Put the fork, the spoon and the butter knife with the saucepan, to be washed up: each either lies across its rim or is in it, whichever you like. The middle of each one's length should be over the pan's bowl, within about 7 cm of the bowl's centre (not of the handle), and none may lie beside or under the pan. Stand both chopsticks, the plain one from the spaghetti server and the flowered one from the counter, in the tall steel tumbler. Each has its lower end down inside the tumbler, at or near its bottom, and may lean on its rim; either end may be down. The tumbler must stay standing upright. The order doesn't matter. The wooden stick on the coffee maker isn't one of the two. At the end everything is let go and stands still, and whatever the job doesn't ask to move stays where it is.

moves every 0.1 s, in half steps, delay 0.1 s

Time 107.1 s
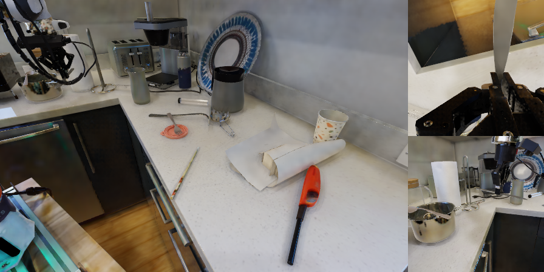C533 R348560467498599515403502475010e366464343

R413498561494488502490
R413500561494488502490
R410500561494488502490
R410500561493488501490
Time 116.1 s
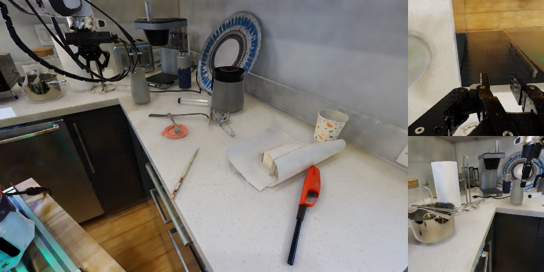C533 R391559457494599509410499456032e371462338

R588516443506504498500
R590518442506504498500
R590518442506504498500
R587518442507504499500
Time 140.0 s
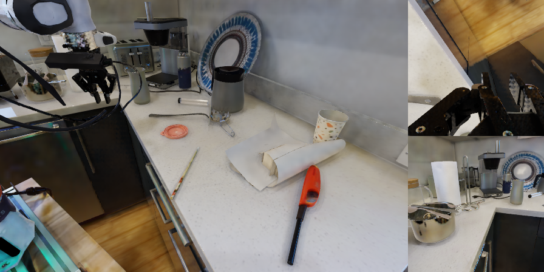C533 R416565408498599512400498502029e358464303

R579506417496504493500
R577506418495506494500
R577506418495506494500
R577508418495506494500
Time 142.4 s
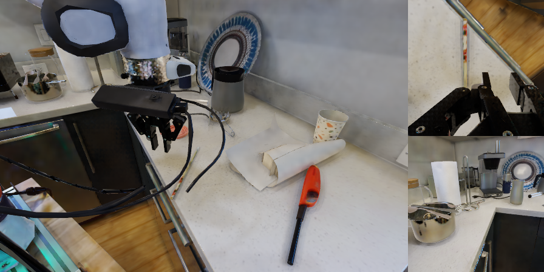C533 R475570350499600505404498527029e369462311

R536502459490498498500
R531502463492498499500
R528502468492498499500
R525502471493498498500
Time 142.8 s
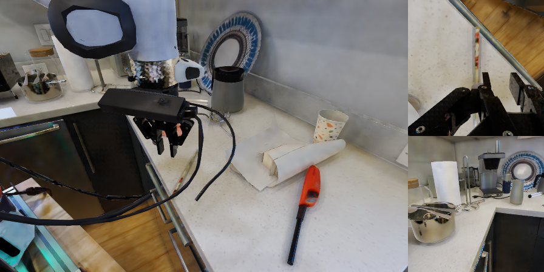C533 R479571346499600503404498528029e372461312

R524502472493498498500
R522502473493498498500
R522500473493498498500
R517500477493498498500
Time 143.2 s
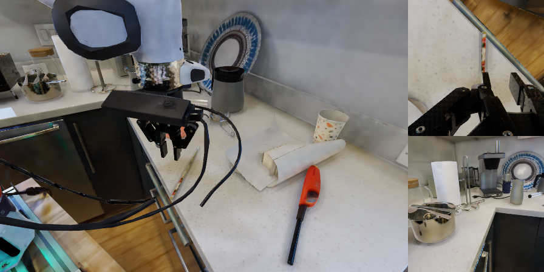C533 R481571343499600502404499529029e373461313

R514500483493496498500
R510500487494496500500
R508500488494496500500
R507500486496496498500
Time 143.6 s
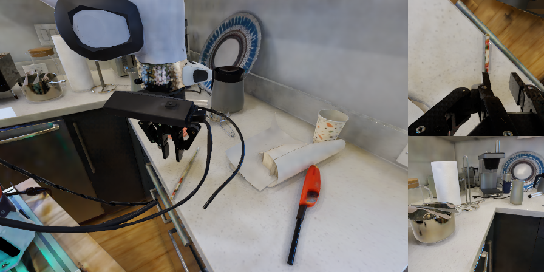C533 R482571343499600502404499529029e374461314

R505500488496496498500
R505500488496496498500
R503500492
R505500496
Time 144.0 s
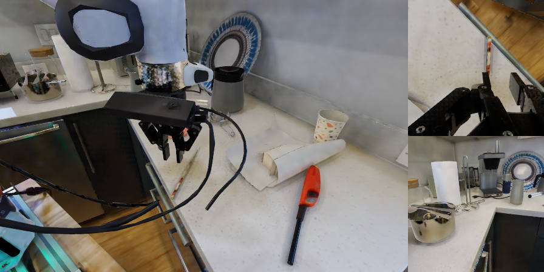C533 R483571342499600501404499528029e374461314

hold
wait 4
R498522501
R500544500
R500572500
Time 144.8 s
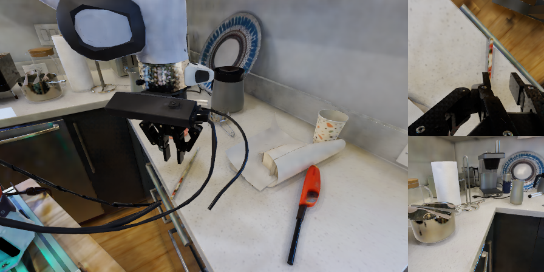C533 R483572341499600500404500527029e375461315

R501594502
R500588503
R498578504
R498566504506502498500
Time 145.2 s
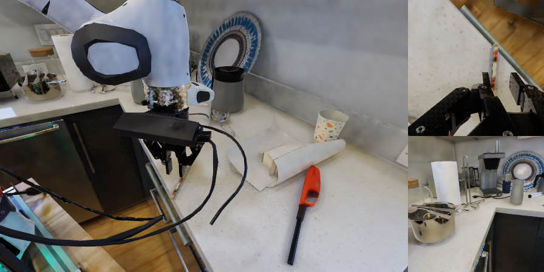C533 R483584340499600497404500526029e381462319

R500560506506502498500
R497558505506504498500
R495552507507504499500
R495548507507504499500
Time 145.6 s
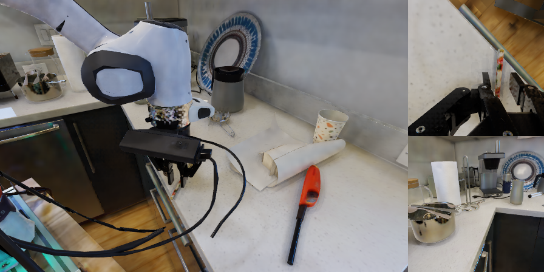C533 R484591340499600497404500526029e385462322

R498534507506502498500
R498520507506502498500
R497510508507502496500
R497504508507504496500
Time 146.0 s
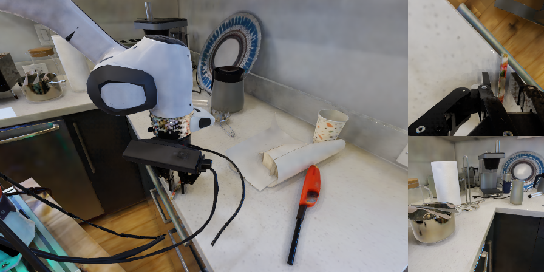C533 R484595340499600497403500526029e388463325

R495502510507504496500
R494502508507504496500
R492502506506502498470
R492500506504500499470
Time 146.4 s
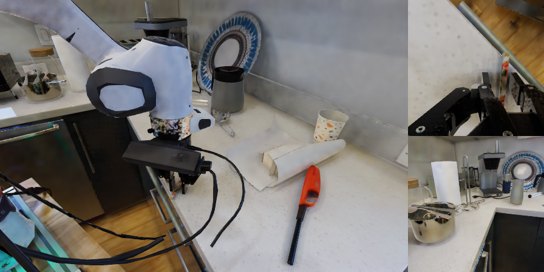C533 R484596340500600498404500527028e388463325

R491500505503500500473
R493502504501500502483
R494500502501500502492
R496500501500500500493
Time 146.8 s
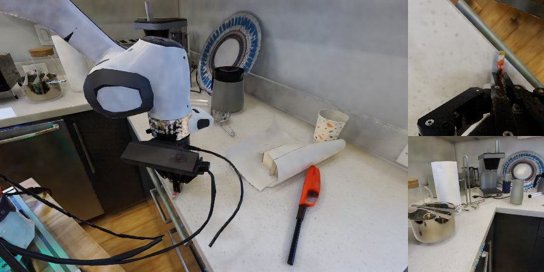C533 R484596341500600500404500527006e387463324

R497500500500500500493
R497500500500500500493
hold
hold
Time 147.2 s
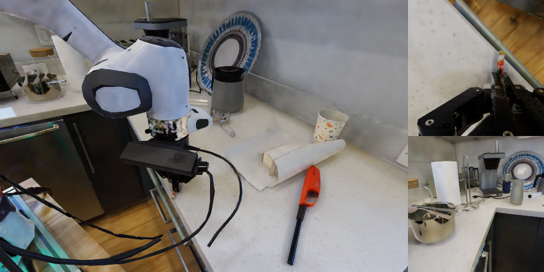C533 R483596341500600500404500527006e387463324

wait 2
R502478499
R502456499
R502414499
R500376497
R503390495
R503418495
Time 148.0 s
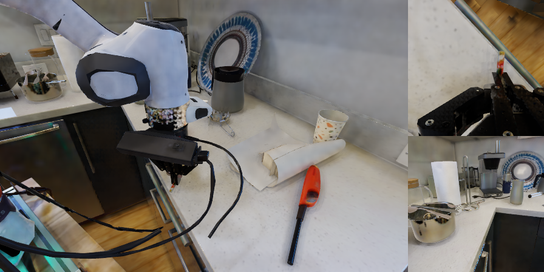C533 R483585342500600502403500526006e382462320

R502456490496504501493
R504480489493504501493
R505490488491504502493
R505490488491504502493
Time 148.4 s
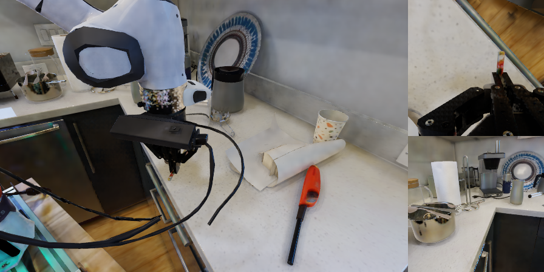C533 R482581342501600503403500526006e378461316

R507490489493504501493
R509490492
R509494495
R506498498
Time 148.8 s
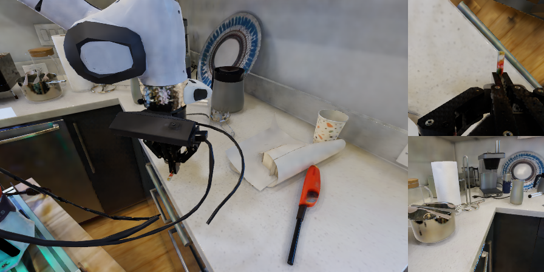C533 R483579341500600500404500527006e377461317

hold
R502504499
R500504500
hold
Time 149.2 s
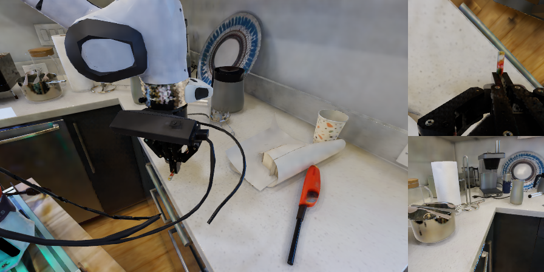C533 R483579341500600500404500528006e378461317

hold
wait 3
R494488521496492495493
R488476539492486491493
R479462562488480486493
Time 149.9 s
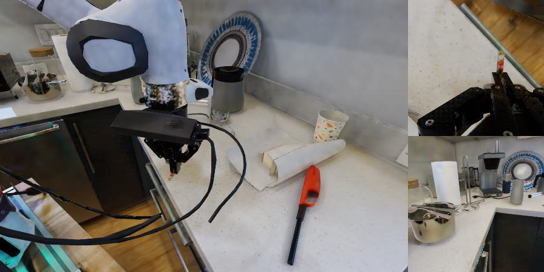C533 R483579342501600497403502525006e377461317

R473450576486476483493
R464446581486472480493
R455446580486472480493
R451446578487472482493
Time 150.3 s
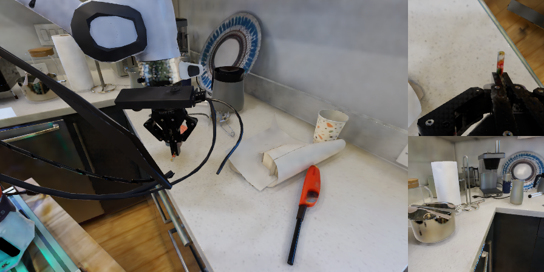C533 R482573352510599489402512513006e374461317

R449448575487472482493
R452448573487470482493
R452448573484470482493
R453450571484470482493
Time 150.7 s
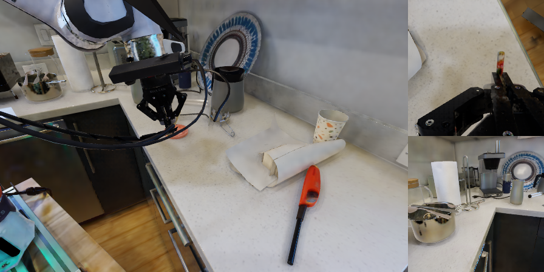C533 R478564365522596483402522497006e368461316

R453450571484472482493
R456450572484472482493
R460448571484472482493
R462446572484470482493
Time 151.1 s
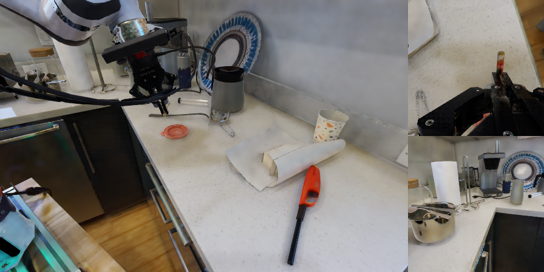C533 R473557376534591479407530480006e364461315

R464444572484470482493
R466444574483470483493
R466446574483472483493
R467446575483472483493
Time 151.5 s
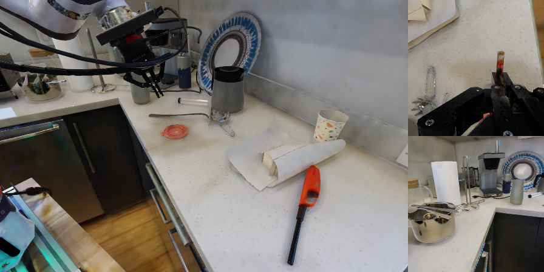C533 R469549387547585477415537463006e362461315

R467446575483472483493
R470448576483472483493
R471450577483472483493
R471452580483470483493
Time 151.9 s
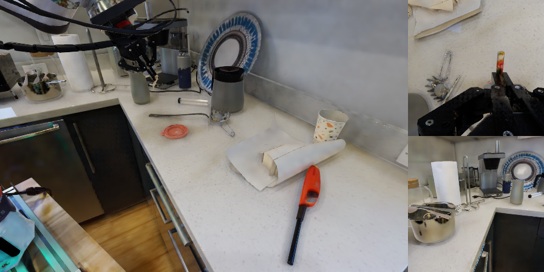C533 R464539400560577478427542447006e361461316

R472454581480470483493
R473456583479470484493
R473456583479470484493
R473456586477468485493
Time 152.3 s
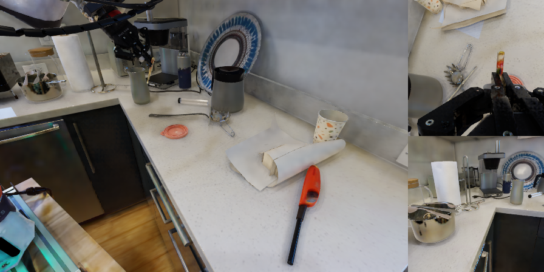C533 R460532410570569480438545435006e360461318

R473456586477468485493
R473456586477468485493
R472458584477468485493
R472458584477468485493
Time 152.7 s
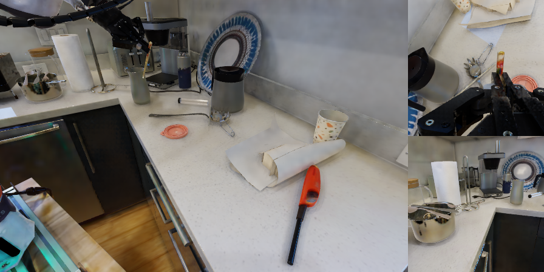C533 R456523424580558486455544422006e362461322

R470458586476470484493
R472460587476470484493
R470462588474470485493
R472464590474470485493
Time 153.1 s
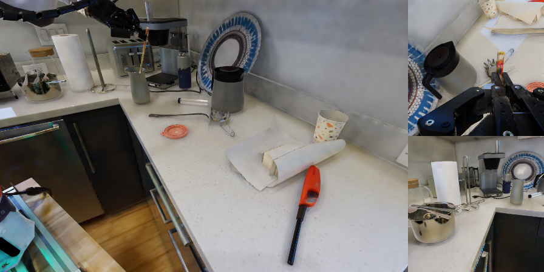C533 R453516434587549493470541414006e363461325

R472464590474470485493
R470466591476470484493
R470466591474470482493
R468470593474470482493
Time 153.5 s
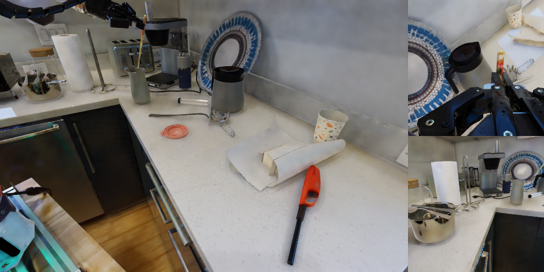C533 R449509446592539501487534407006e364461330

R467472594473470484493
R467478597473470484493
R468480598473470484493
R466488599474470482493
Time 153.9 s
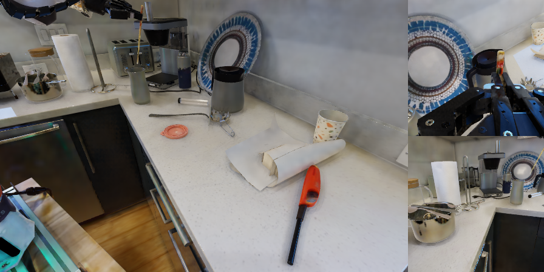C533 R444502461595528513506524403006e367462335

R465494604474470482493
R466504599476470484493
R468512593477474488493
R472518581478476490493
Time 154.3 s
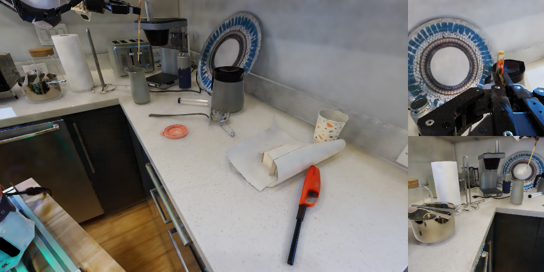C533 R440500473596520522520514403006e369463340

R480518559483482496493
R482520552486484496493
R482520547486484496493
R481520545486484496493
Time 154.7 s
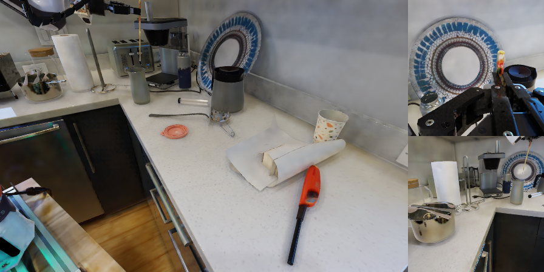C533 R438500479595517526525509404006e371464344

R483522541487486498493
R483522538487486498493
R483520536489488499493
R483520536489488499493
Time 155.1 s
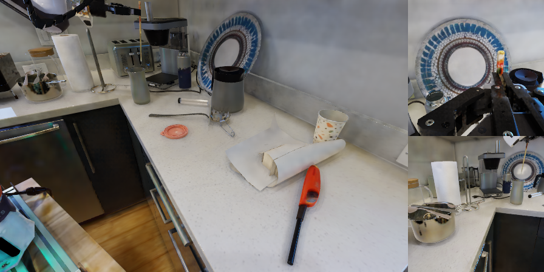C533 R437501482594515530529505404006e372465346

R483520536489488499493
R483520530489488499493
R487520524490490501493
R487518519491492502493
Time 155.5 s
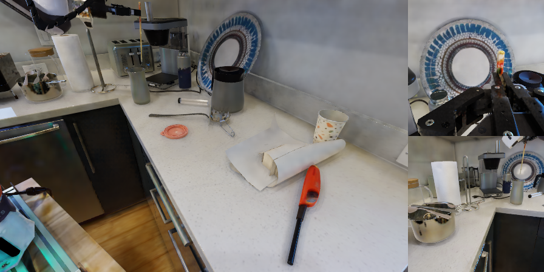C533 R436502485594513532532503405006e373465347

R487516516491492502493
R487516516491492502493
R487516516491492502493
R490514513494494502493
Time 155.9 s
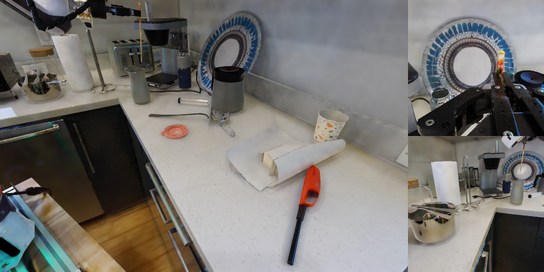C533 R436502486593514533533502406006e373465348

R495510507
R500506503
hold
hold
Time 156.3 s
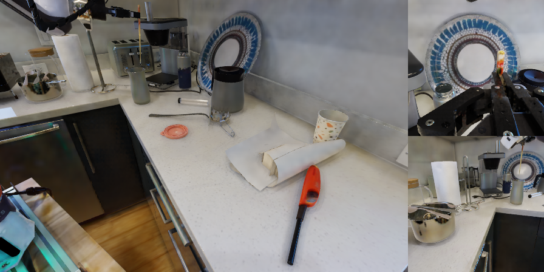C533 R435504487593515535535500406006e373465348

hold
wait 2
R492514494
R487528488
R481548484
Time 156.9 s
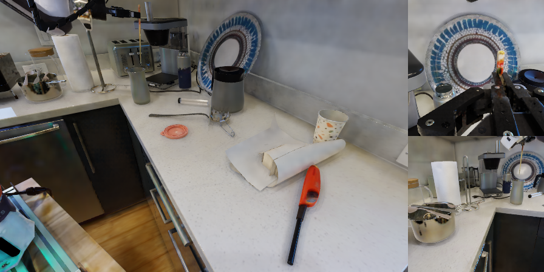C533 R434504488592515535535500406006e373465348

R480564480
R483576477
R486580478504504499493
R486586478506504498493
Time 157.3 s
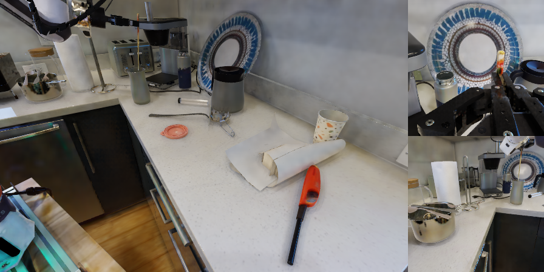C533 R432513487592518536536499407006e374466350

R486590480506504495493
R487576482508504494493
R487578482508504494493
R487572482508504494493
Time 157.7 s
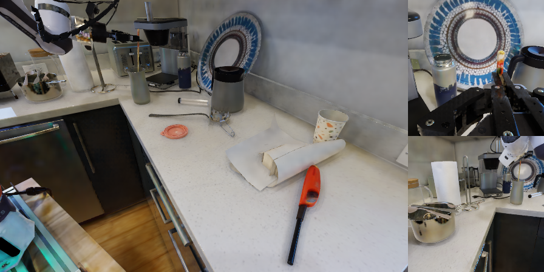C533 R430526486592519535536499407006e375467353

R489566483506502495493
R491544484506502495493
R493536485508502494493
R493528485508502494493
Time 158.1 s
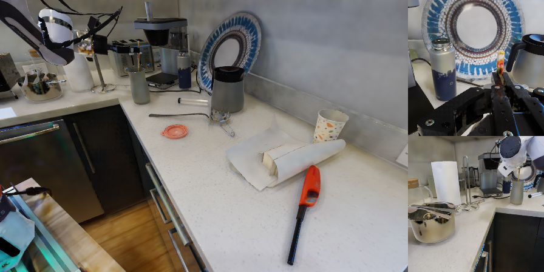C533 R429537485592519534535499406006e376469357

R493526485508502494493
R493524485508502494493
R494520487508502494493
R495516488508502494493
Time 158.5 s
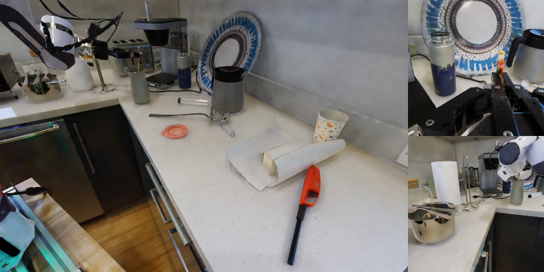C533 R428542485592519534535499406006e377470359

R497514487506502495493
R497512487506500495493
R495512485508500494493
R497506487508500494493
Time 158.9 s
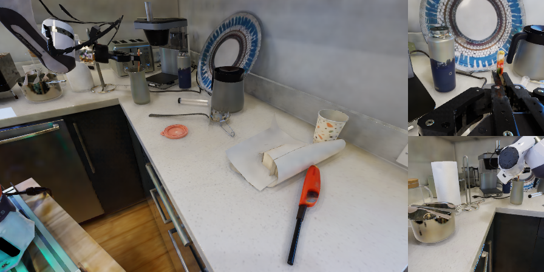C533 R427545485592519534535499406006e377471360

R497502487508502494493
R497496487508502494493
R498494488508502494493
R498492488506500495493
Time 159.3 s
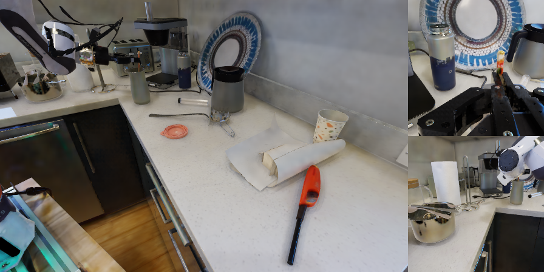C533 R427546485592519534535499406006e377471361

R498494488506500495493
R498494488506500495493
R497496490
R498496491
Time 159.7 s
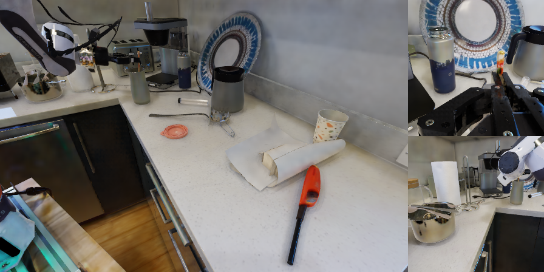C533 R427546484593516534535500406006e377471361

R499496496
R500494497
R503494497
R503494497
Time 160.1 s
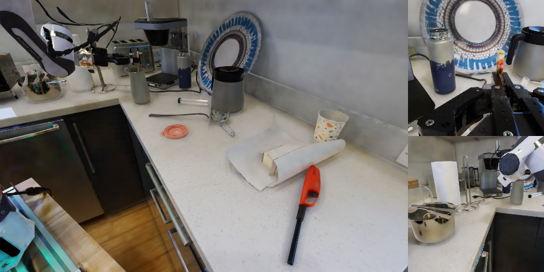C533 R427546484593515534535501406006e377471361

R503498497
hold
hold
hold
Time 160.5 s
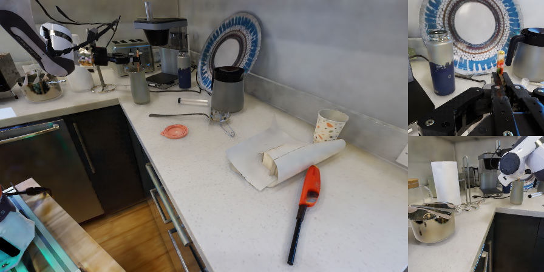C533 R427545483593514534535501406006e377471360

hold
hold
hold
R497500503500500503522
R498500501500500503522
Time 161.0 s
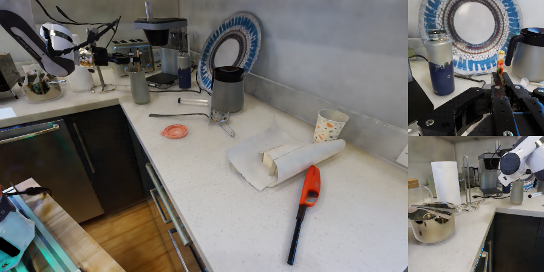C533 R427545483593515534534501406006e377471360

R498502501498500501521
R500502503498500501512
hold
hold
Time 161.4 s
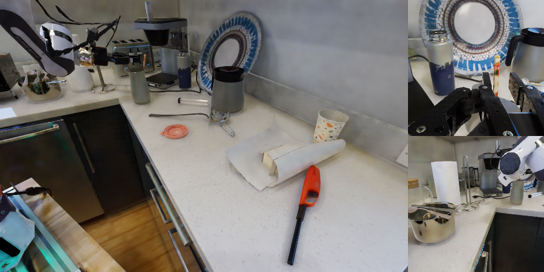C533 R427545483593515534535501406028e377471360

hold
hold
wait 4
R481492493
R461482486
